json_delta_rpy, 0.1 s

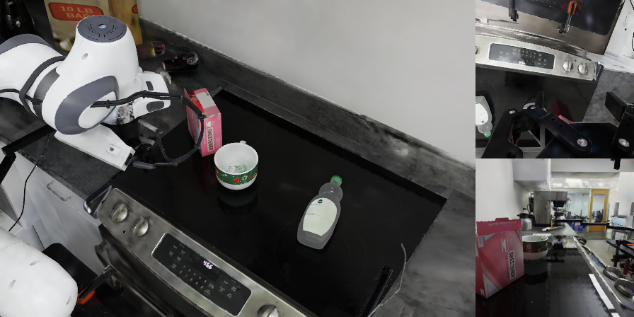R 302 39 377, 8 16 -98, -21 97 14, 88. Camera -116 -580 1126, 54 44 -72, 62 -79 -2

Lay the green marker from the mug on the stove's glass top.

{"arm": {"position": {"x": 13.3, "y": -0.2, "z": -7.4}, "rotation": {"roll": -0.6, "pitch": 1.0, "yaw": 0.3}, "grip": 1.00}}
